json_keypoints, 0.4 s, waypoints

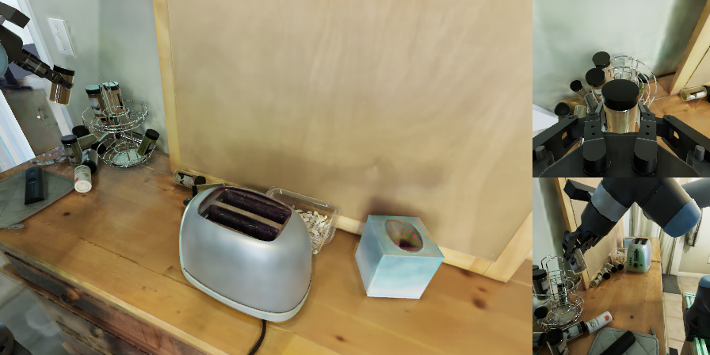R 453 214 296, 69 -3 -73, -16 -98 -10, 40. Camera 35 -561 526, 75 34 -57, 44 -90 5
{"arm": {"points": [371.1, 217.9, 383.5, 458.1, 243.3, 299.2, 448.7, 184.2, 293.2]}}

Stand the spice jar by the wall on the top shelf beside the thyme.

{"arm": {"points": [395.1, 239.4, 311.7, 505.6, 237.7, 263.8, 502.9, 217.8, 262.4]}}
